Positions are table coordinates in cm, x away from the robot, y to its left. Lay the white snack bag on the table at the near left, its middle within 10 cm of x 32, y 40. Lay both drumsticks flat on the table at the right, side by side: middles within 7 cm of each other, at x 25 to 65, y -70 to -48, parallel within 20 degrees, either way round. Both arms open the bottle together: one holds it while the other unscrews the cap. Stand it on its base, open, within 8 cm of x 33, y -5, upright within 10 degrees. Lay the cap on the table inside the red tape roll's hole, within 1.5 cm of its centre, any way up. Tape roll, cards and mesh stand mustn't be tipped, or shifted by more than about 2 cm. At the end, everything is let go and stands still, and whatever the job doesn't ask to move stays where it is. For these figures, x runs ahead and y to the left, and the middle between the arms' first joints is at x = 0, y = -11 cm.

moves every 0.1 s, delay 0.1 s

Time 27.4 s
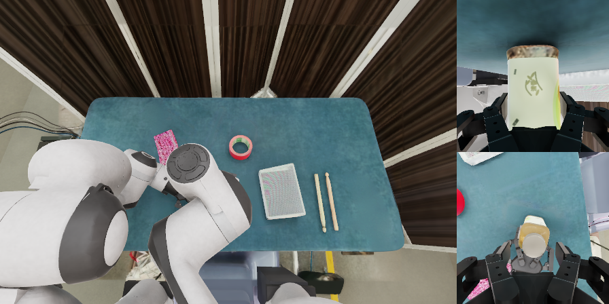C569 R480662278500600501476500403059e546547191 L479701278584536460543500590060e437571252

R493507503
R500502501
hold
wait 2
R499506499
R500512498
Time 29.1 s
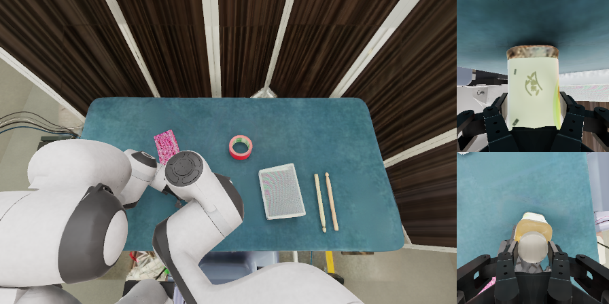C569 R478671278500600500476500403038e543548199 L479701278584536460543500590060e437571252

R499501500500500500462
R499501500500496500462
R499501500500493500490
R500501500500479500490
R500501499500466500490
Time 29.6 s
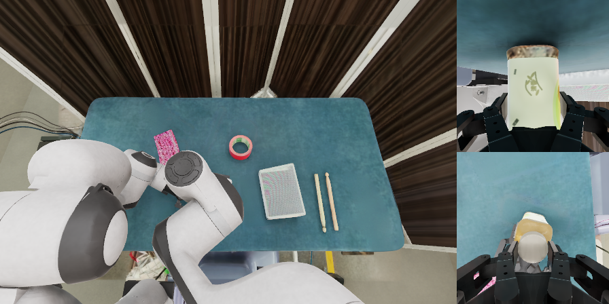C569 R478671278500600500486500401038e543548200 L479701278584536460543500590060e437571252

R500501499499458500490
R500500499499455500490
R500500500499454500490
R500500499499454500490
R500499499499454500490
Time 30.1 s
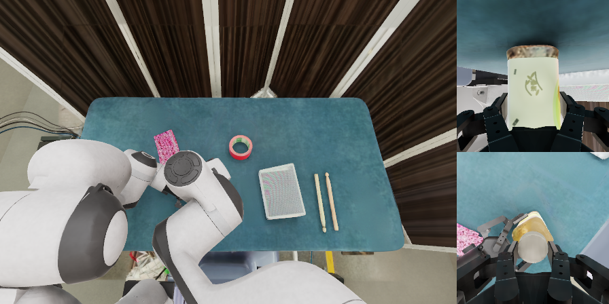C569 R478671278500600500562500421038e543548200 L479701278584536460543500590060e437571252

R500497499500454500490
R500495499500454501490
R500492499500454501490
R500492499499464500490
R500494499499475500490
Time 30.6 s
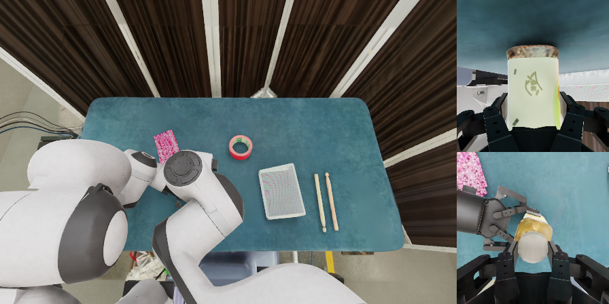C569 R478669278500600500600500500038e544548199 L479701278584536460543500590060e437571252

R500496500499488500490
R500498499500497500490
hold
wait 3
R500495499
R500493499
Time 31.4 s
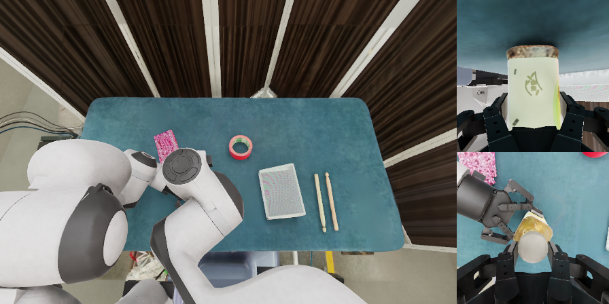C569 R478668278500600500599500510038e544548198 L479701278584536460543500590060e437571252

R500486500
R500482501
R512484522 L500500501500500500525
R524489540 L500501501500500500525
R533505555 L500501501500500500525
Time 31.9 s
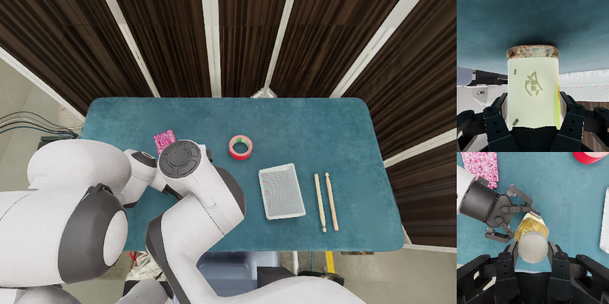C569 R481662283500600500599500510038e545548197 L479701279584536460543500590064e437571252

R530515555 L499502500500500500518
R525525550 L495503501500500501509
R526527550 L493502502
R527529550 L482499508
R526529550 L473496513
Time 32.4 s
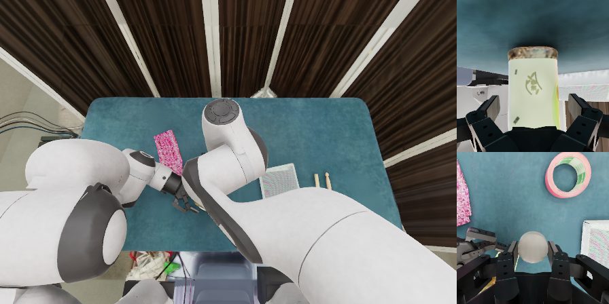C569 R496671309500600500599500510038e544552216 L477701280584537460543500590085e436571252

R525530550 L465493516
R526529550 L465491515
R525531547 L474491512
R523532543 L481492509
R515531529 L490497504
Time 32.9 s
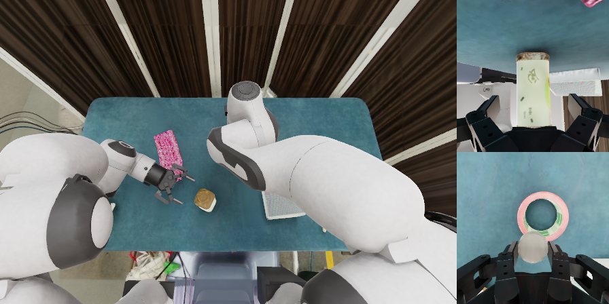C569 R511689334500600500599500510038e543562238 L461696287584536460542500591085e430571253

R508528517 L495499502
R502517505
R501508502
R501501502
R501500502
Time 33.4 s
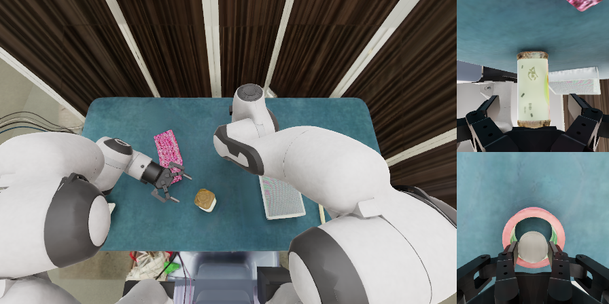C569 R512697338500600499599500510038e543568246 L460695288584536460543500590085e429571253

R501500502
R501501502
R502501502
hold
hold
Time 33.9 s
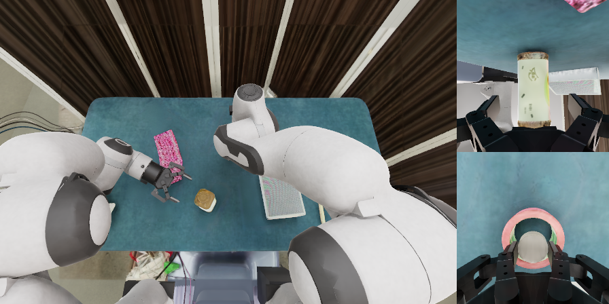C569 R513697338500600500599500510038e543569246 L460696288584536460543500590085e429572253

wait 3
R500503500
R500506500
R500512500
R500515500
R500514500
R500512500
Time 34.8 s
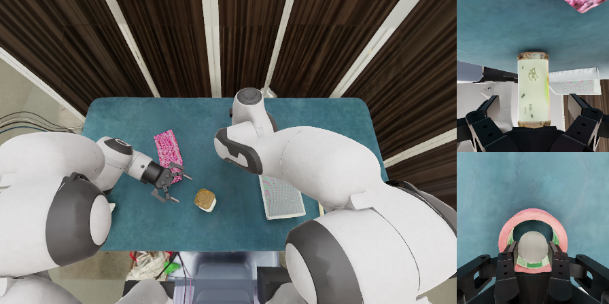C569 R513703338500600500599500511038e543571248 L460696288584536460543501590085e429572253

R500507500
R500506500
R500503501
hold
R501500500500500500514
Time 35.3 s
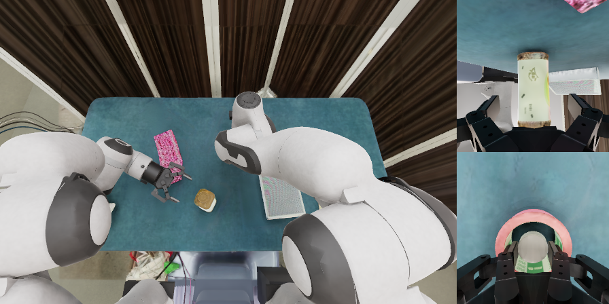C569 R513706338500600500599500511038e542573250 L460696288584536460543500590085e429572253

R501501500
R501501499
R500500500500500500496
hold
R500499500500500500495
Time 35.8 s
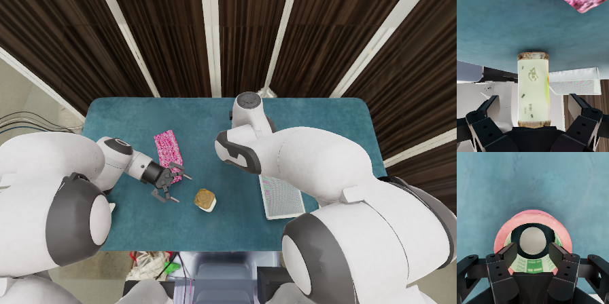C569 R513706339500600500599500510045e542573250 L460696288584536460543500590085e429572253

hold
hold
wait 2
R500498500
R500495500
R500483500
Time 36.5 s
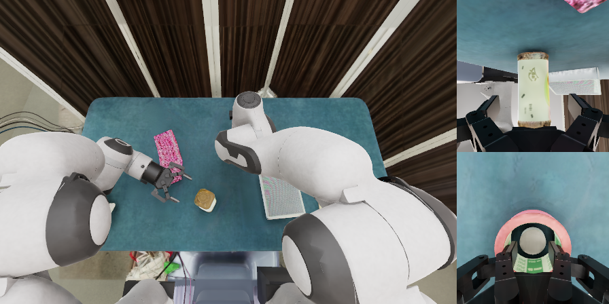C569 R513706339500600500599500510042e543572249 L460696288584536460543500590085e429572253

R500472499
R499459499
R499454498
R500468499
R500483499
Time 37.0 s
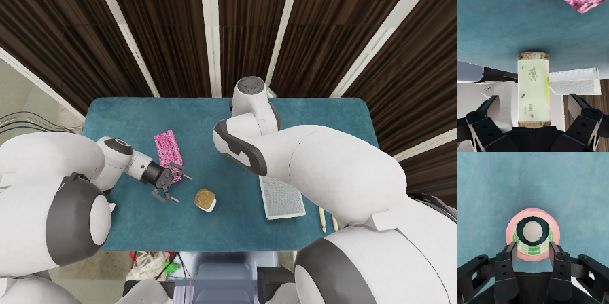C569 R513688339501600500599499510042e544566242 L460696288584536460543500590085e429572253

hold
hold
hold
hold
hold
hold
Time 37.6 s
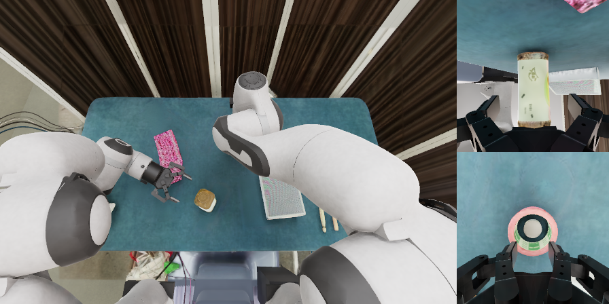C569 R513686338500600500599500510042e544564240 L460696288584536460543500590085e429572253

hold
hold
hold
hold
hold
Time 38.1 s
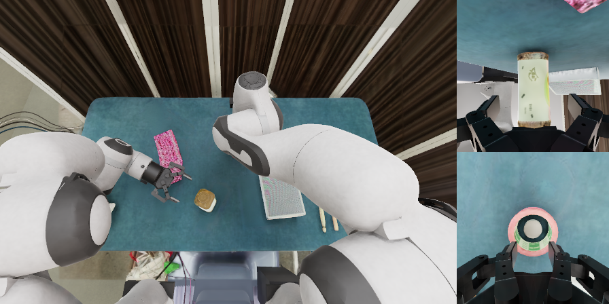C569 R513686338500600500599500510042e544564241 L460696288584536460543500590085e429572253

hold
hold
hold
hold
hold
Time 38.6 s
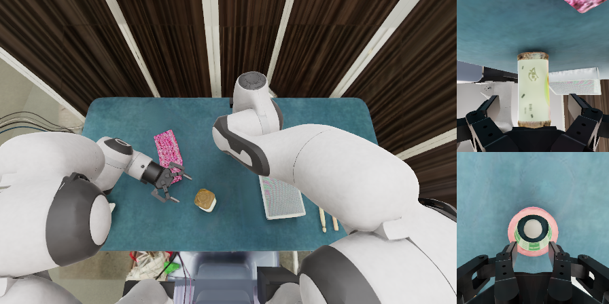C569 R513686338500600500599500510042e544564241 L460696288584536460543500590085e429572253

done
